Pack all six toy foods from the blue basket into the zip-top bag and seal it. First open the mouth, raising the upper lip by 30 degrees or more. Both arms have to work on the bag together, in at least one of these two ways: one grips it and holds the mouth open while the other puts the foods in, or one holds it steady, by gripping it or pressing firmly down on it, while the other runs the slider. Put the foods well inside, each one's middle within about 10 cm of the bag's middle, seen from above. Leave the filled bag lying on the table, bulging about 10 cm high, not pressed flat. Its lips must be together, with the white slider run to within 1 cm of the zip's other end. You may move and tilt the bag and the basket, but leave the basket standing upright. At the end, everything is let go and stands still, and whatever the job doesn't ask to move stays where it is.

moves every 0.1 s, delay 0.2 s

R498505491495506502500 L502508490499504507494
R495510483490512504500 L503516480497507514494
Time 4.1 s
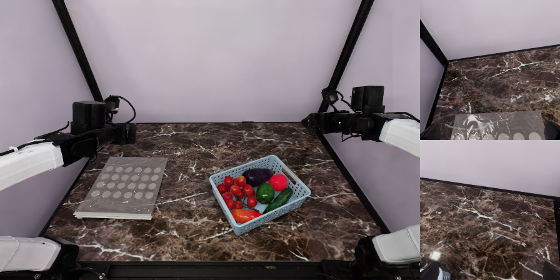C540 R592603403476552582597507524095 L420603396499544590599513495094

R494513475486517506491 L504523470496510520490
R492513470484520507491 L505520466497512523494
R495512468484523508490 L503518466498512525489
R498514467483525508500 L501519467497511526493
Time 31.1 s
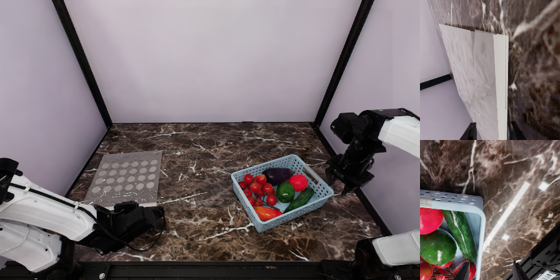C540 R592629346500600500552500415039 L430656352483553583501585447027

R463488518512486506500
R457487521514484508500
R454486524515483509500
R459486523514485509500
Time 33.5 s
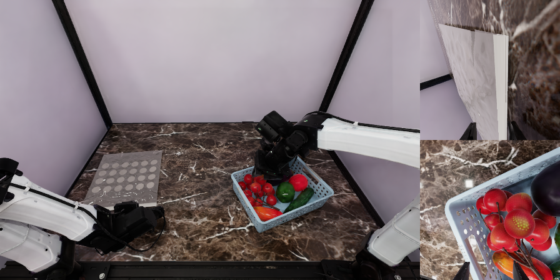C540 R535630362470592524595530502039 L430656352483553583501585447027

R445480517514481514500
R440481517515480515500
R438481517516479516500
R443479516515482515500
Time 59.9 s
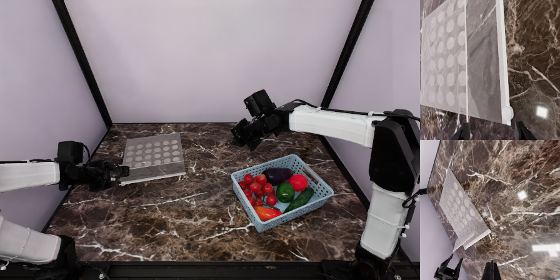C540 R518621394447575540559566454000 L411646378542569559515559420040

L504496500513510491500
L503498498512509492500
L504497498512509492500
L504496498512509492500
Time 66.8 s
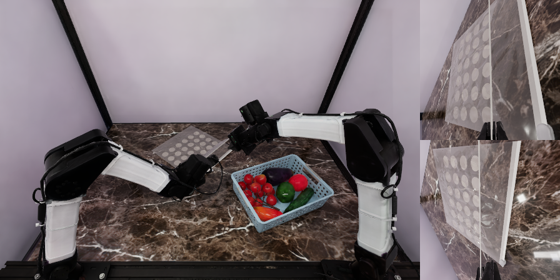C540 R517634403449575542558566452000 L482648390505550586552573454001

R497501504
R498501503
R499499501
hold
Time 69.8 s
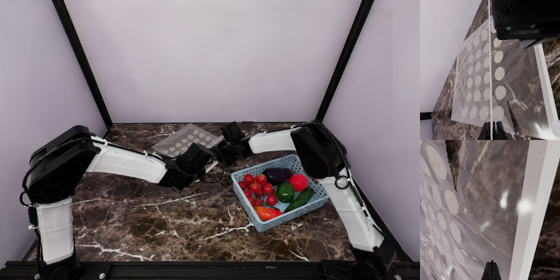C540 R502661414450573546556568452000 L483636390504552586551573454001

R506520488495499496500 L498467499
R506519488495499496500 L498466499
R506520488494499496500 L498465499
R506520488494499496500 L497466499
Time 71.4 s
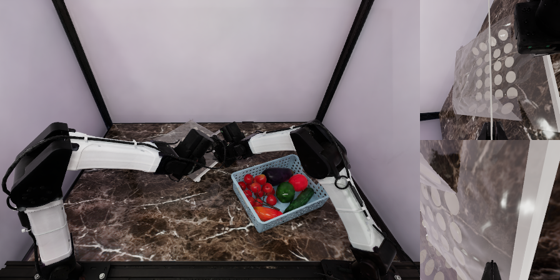C540 R501660414450573546555569452000 L483624390505552585550572453001

R509519490494499496500 L501490501
R509519490494499495500 L501490501
R509519490494499495500 L501491501
R509519490494500495500 L501491501
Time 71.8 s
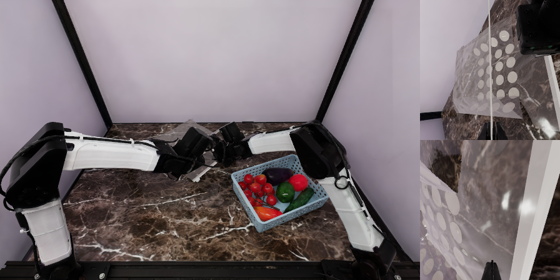C540 R501660413449573546555569452000 L482624390504552585550573453001

R510519490494500495500 L501492501502499498500
R510520490494500495500 L502492501502499497500
R511520490494500495500 L502493502502499497500
R511520490494500495500 L502493502502499497500
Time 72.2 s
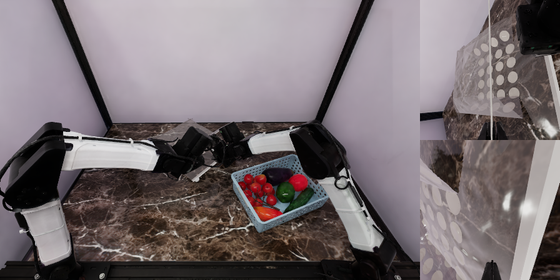C540 R500660413449572546555569453000 L482624389504552585549573452001

R511520490494500495500 L502493502502499497500
R512520490494500495500 L501491501503499499500
R512521490494500495500 L501489501503500501500
R512521490494500495500 L500487500504500503500
R512521490493500494500 L499485500505500504500
R514522490493500494500 L499487500505499502500
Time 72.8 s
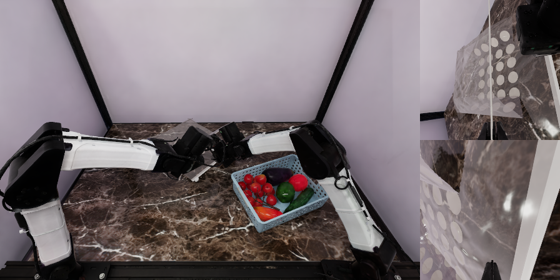C540 R500660413448571546554570454000 L482623389504552585546575453001

R515522491493501494500 L499488501504499501500
R517507491493501493500 L500490502504499499500
R520493490493501493500 L500490502503498499500
R521479489493501493500 L500490502503498498500
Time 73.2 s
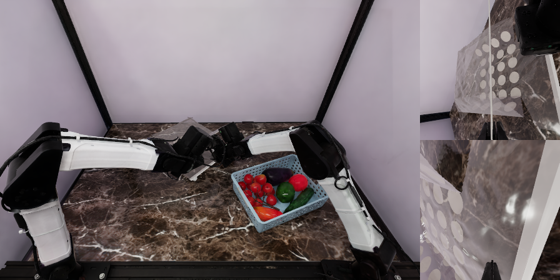C540 R499659413447571546554570454000 L482622389503551586544577453001

R521479490493501493500 L500491502503498498500
R523468490495501495500 L499491505500496495500
R525457491497501497500 L498491508497494492500
R527446490 L498489510495492489500
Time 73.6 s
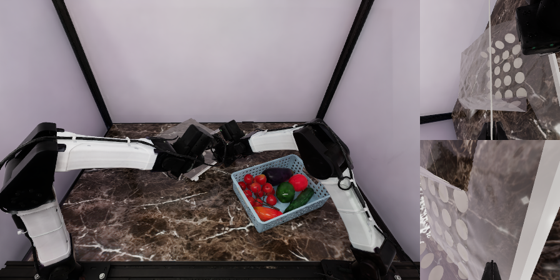C540 R502657410450576542557565450000 L483619388504551586543577453001

R524451491 L498494509495493490500
R523450490 L496500508492492490500
R523450489 L493506508490491491500
R525445488 L492507508488491491500
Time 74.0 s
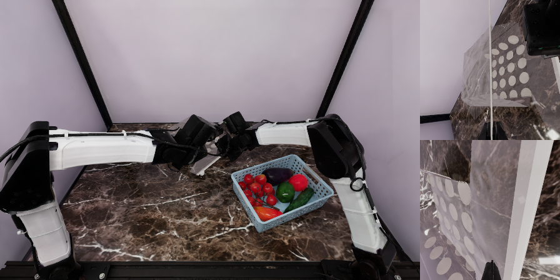C540 R506647408452577542557564449000 L486611389507550586551572454001

R522450491 L491512509489491493500
R524454486502494498514 L490521509491493497500
R527459482502489497508 L489530507491494501500
R530466476503482495512 L489535506492495504500
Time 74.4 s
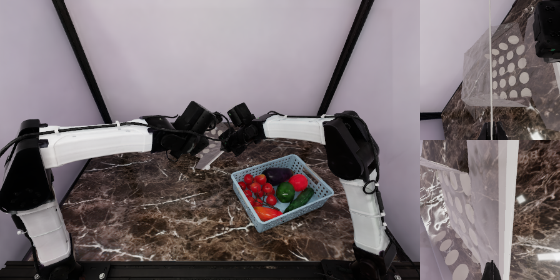C540 R510637405453577542558563449001 L486604389509553584561564453001

R533470474503477494500 L487533507493495505500
R532472474505473493513 L486532508494495506500
R531477472505471493509 L487531507494495507500
R525471474508469496514 L496532500493499507500
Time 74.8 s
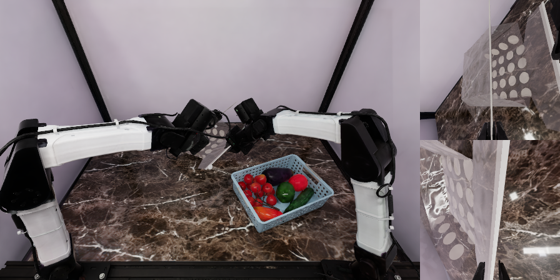C540 R518636398453582532570557458015 L484604391508554584565562455001

R521463475510468499509 L505530493493503506500
R519458477512468500515 L505522492494504505500
R519458478512468501510 L504511492496504502500
R520462478512468501515 L504507492497504501500
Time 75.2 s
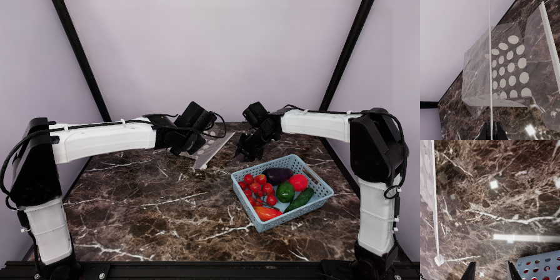C540 R526637388455588517586548480035 L482610393501556583564563456001

R521465477511468500509 L504507493497504501500
R521467476510468500514 L503504495498503501500
R521467476510468500509 L502500497
R521468475510468501514 L501498499
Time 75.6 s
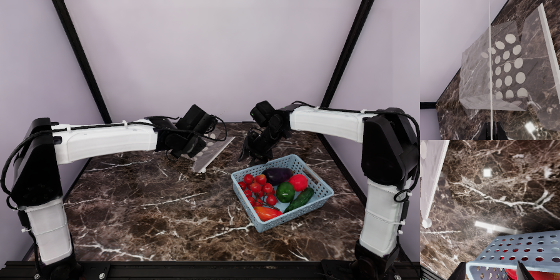C540 R531636381457590508590543503049 L482613392502558581562563453001

R522469475510468501509 L500497499
R520470476510470501514 L500497500
R518470480509473502509 L500497500
R515472483509476502506 L500497500
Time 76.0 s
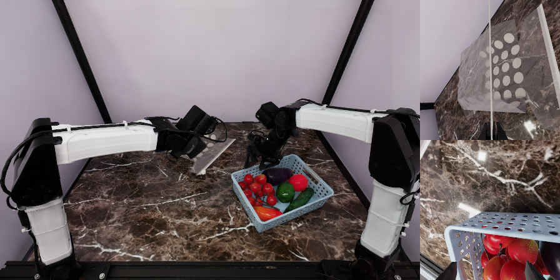C540 R538635373462592497588537529065 L483613392503559581562562452001

R510473490508483504500 L500497500
R509474493508486504509 L500497500
R508475496508489505509 L500497500
R509475496508489505506 L500497500
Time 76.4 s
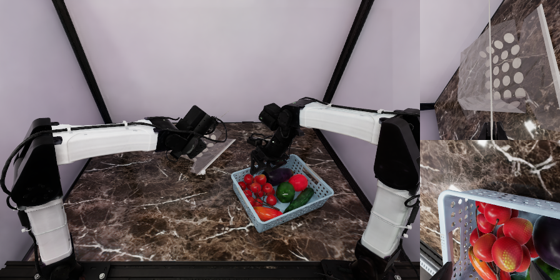C540 R541634368466593490582535546076 L483613391503559581561563452001

R509475496509490504500 L500497501
R509474497509490504500 L499497501
R509475497509491504500 L500497501
R507476499508492504500 L500497501
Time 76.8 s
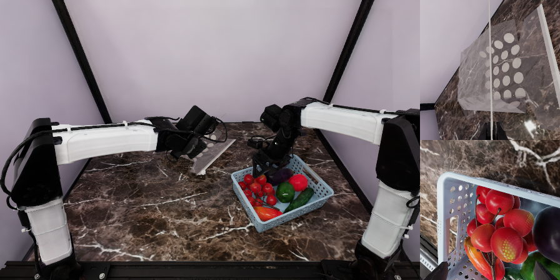C540 R543633365468594488578534553079 L483613391503559581561563452001

R505477501508494505500 L500497501
R504477503508496505500 L500497501
R503477505508498505500 L500497501
R502477505508499505500 L500498500
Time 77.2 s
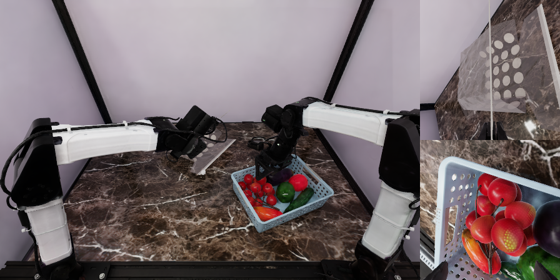C540 R544633364469594487575533557079 L483613391503559581561563452001

R502477506508499506500 L500498500
R501479505507500505500 L500498501
R501484505505500504500 L500498501
R499492503502500503500 L500498500
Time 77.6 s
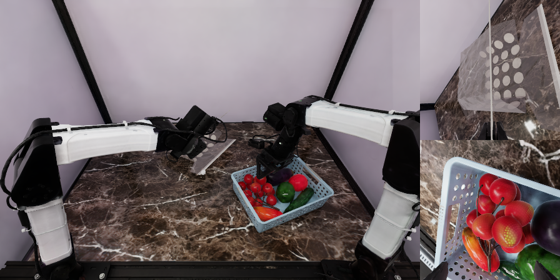C540 R545629364467594491574532559079 L483613391503559581561563452001

R497498502 L500498501
R497500502 L500498500
R496500501
R496500501
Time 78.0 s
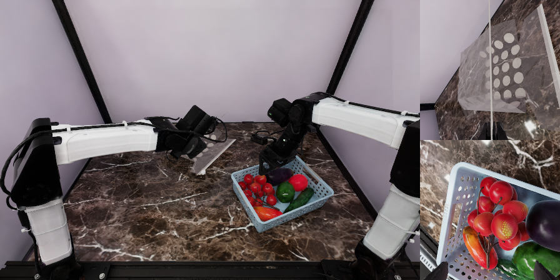C540 R546627365466594493574532560079 L483613391503559581561563452001

R497500501
R497500501
R498500502
R498500502
R498500502
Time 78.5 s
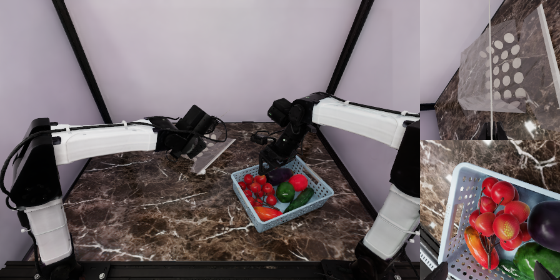C540 R545627364465593492573533560079 L483613391503559581561563452001

R499500502
R499501502
R499501502
hold
hold
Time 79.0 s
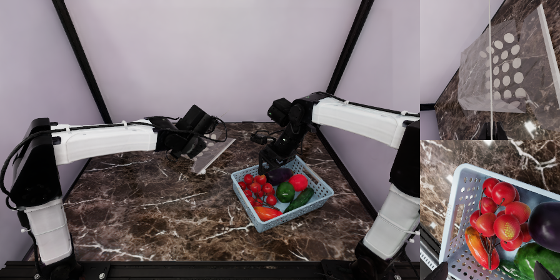C540 R545627365464593492573533560079 L483612391503559581561563452001

hold
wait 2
R499514499
R498528498500502499500
R499529497
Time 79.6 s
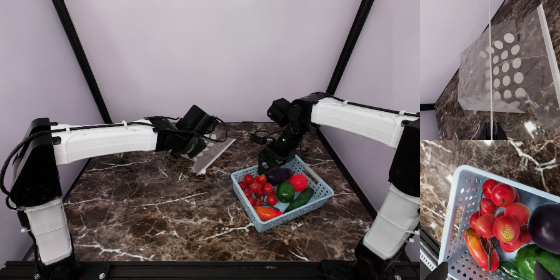C540 R545627365464593493573533560079 L483612391503559581561563452001

R500535494
R497532495
R497528495
R497528493
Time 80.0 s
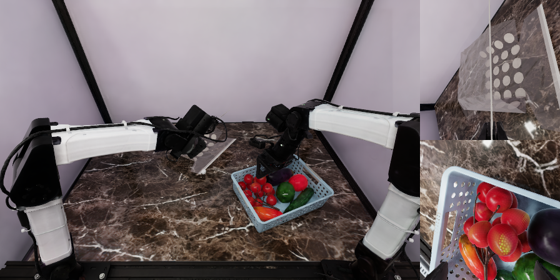C540 R544635366463593494574533559079 L483612391503559581561563452001

R497525494
R497523493
R498523492
R499521492
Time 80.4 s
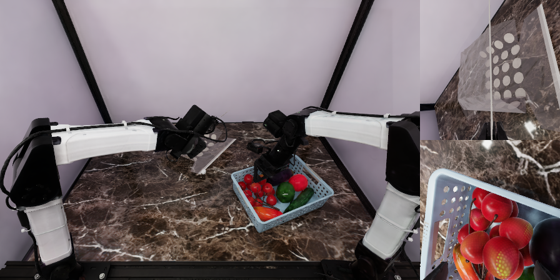C540 R542639366463593495574533559079 L483612391503559581561563452001

R500520491
R500520491498501498500
R500519491498501498500
R501517491498500497492
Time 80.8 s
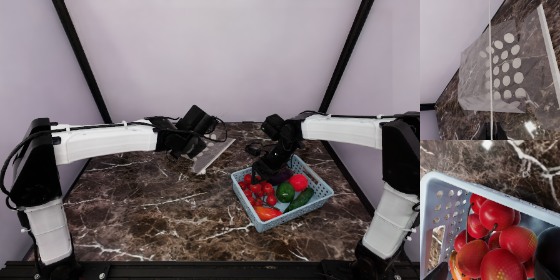C540 R541642366462593495574533559079 L483612391503559581561563452001

R502514491498500497491
R503512491498500497484
R504511491497500497490
R505511490497500497484
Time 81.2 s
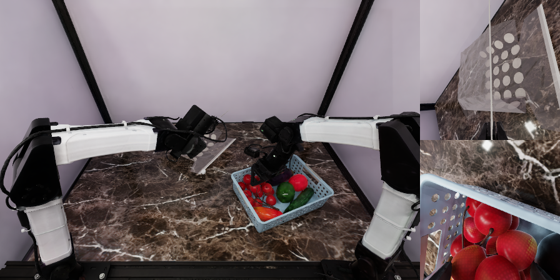C540 R541644367462592496574533559065 L483612391503559581561563452001

R505511490497500497489
R505511490497500497493
R506510490497500496500
R506509491497499496500
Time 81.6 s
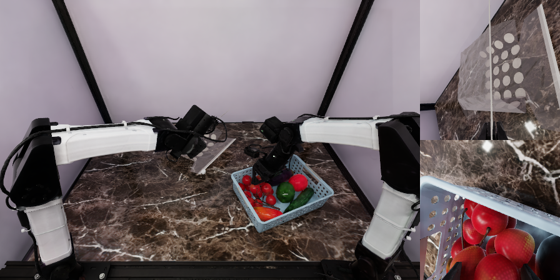C540 R540645366461592496574534559053 L483612391503559581561563452001

R506509491497500496500
R506509491497499496500
R506509491497499496500
R506509492497499496500
R506509491497500496500
R510498492497500496517
R514488493497500496517
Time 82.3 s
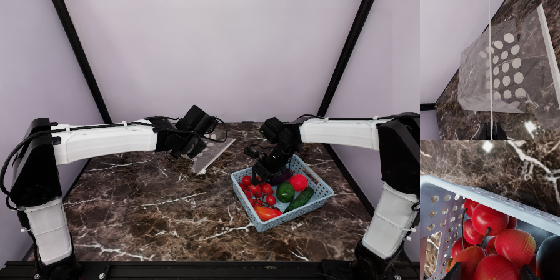C540 R540645366461592496574534559053 L483612391503559581561563452001

R513486491497499496521
R511483492499499497510
R508480495501499498515
R505477497502499499510
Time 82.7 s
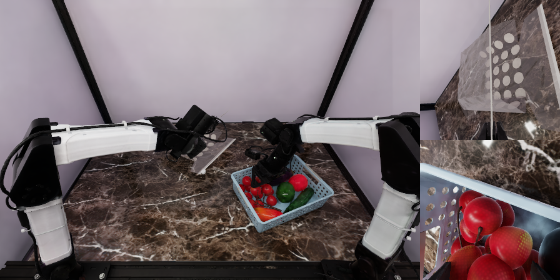C540 R542645364463593492575534557078 L483612391503559581561563452001

R504478500503499500507
R502479503504499500500
R500480506505499501500
R500480507506499501500
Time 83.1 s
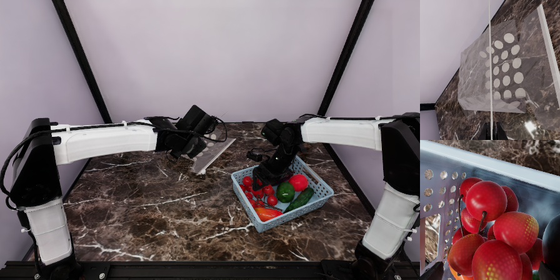C540 R544644361466593489575534556087 L483612391503559581561563452001

R499480507506499502500
R499481507506499502500
R499482507505499502500
R500489505504499501500
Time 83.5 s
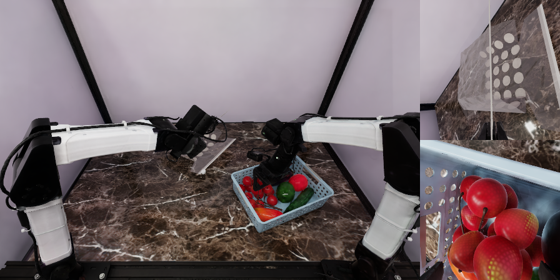C540 R543642362465593491575534557087 L483612391503559581561563452001

R501497502
R502503499
R501503499
R501503499
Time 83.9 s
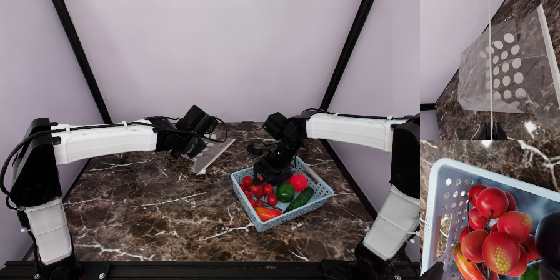C540 R543639363464593494574532559087 L483612391503559581561563452001

R501503499
R501503499
R501503499
R501503499
R501503499
R501503499
R501503499
R500503499
R500503499
R500502499
R500502499
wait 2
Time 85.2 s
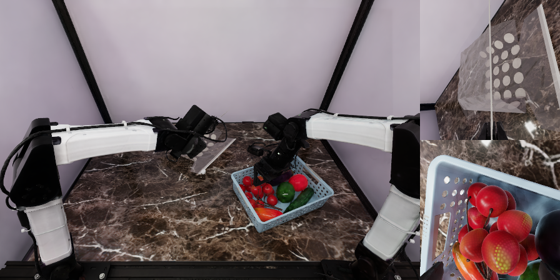C540 R543639363464593494574532559087 L483612391503559581561563452001

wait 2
R497506499500495500500
R495510498500491500500
R494512497500490500500
R493513497499492500500
R492511497500494501500
R492510497500496501500
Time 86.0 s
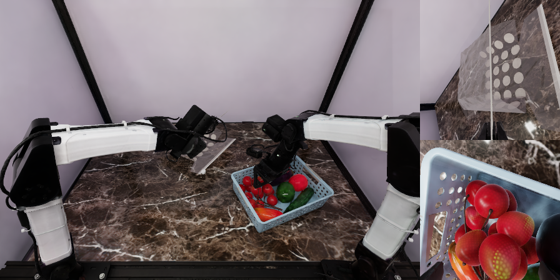C540 R543642363466594491571532563087 L483612391503559581561563452001

R492510497500497501500
R492511497
R492511497
R494509498
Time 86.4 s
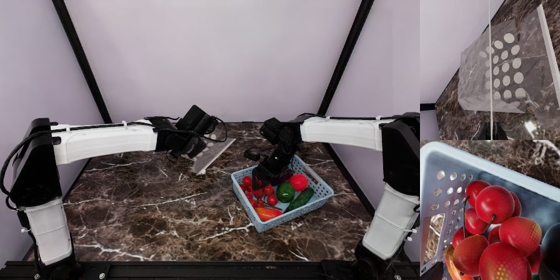C540 R542644362466594491570532564087 L483612391503559581561563452001

R494506499
R495504499
R496503498
R496503498
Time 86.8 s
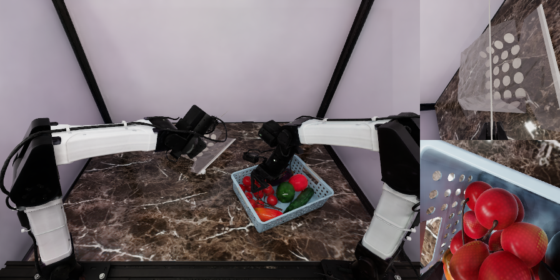C540 R541646362466593491569532565087 L483612391503559581561563452001

R496503497
R497502498
R498501498
hold
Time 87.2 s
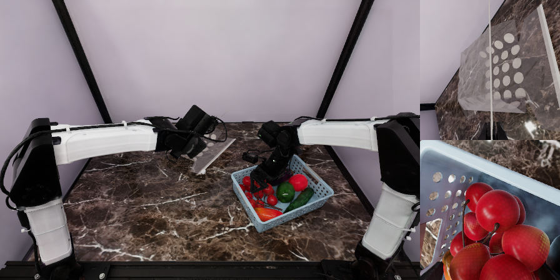C540 R541646362466594491569532565087 L483612391503559581561563452001

R499500500499500501487
R500500501499500501487
R500500501499500501479
R500500501499500501488
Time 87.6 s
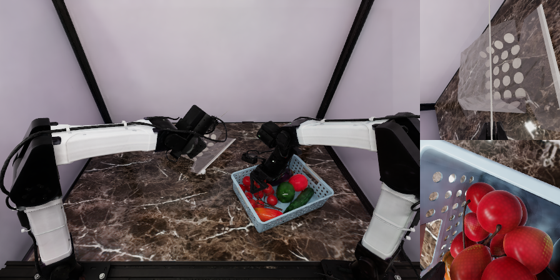C540 R541647362466594491569532565076 L483612391503559581561563452001

R501499502500500501480
R501499503500500501486
R502499503500500500489
R502499503500500500490
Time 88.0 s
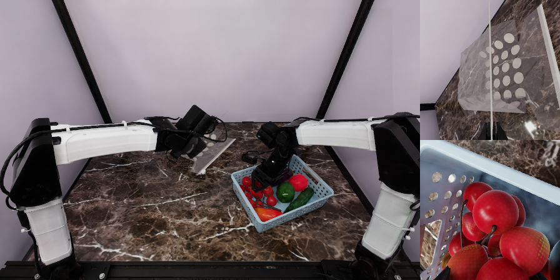C540 R540647362466593490569532565063 L483612391503559581561563452001

R502499503500500500490
R502499503500500500490
R502499503
R501499503
R501498502
R501498502
R500498502
R500498502
R500498502
R500498502
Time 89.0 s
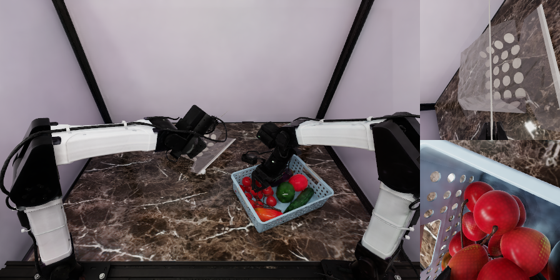C540 R540647362466593489568533565063 L483612391503559581561563452001

R500498502
R500498502
R500499502
hold
